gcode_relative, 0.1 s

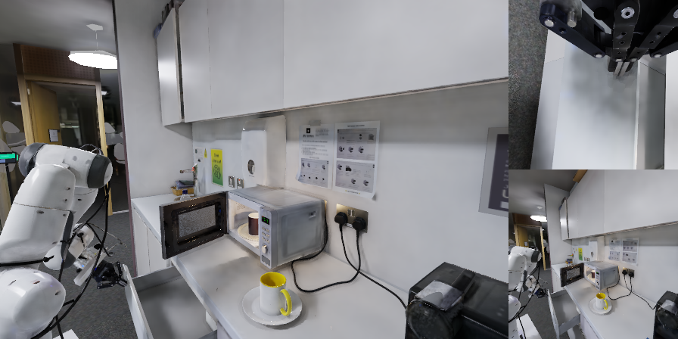R 356 307 -81, 61 -40 -69, 71 -12 69, 0. Camera -57 -754 548, 77 62 -14, 63 -78 -1

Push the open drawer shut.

G91 G1 X11.0 Y-3.2 Z0.1 A-1.0 B0.3 C1.1 S0.2
